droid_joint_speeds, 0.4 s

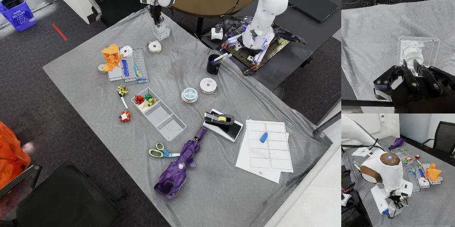R joints -48 34 -6 -107 5 140 -52, 378 -513 96, -1 0 -100, 11 99 0, 26. Camera 1107 418 1129, -30 -33 -89, -74 67 0

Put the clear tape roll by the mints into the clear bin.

[0.02, -0.30, -0.03, 0.01, -0.05, -0.30, 0.03, 0.20]
